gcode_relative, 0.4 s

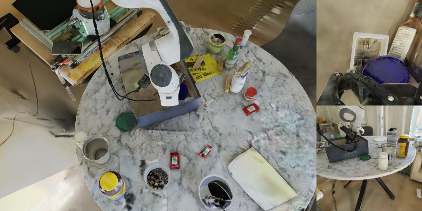R 551 -38 38, -13 43 -89, 9 90 42, 85. Camera 871 -514 985, -30 34 -89, 75 66 0

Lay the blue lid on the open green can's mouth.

G91 G1 X-5.1 Y3.2 Z3.6 A0.1 B-0.2 C-0.4 S39.1
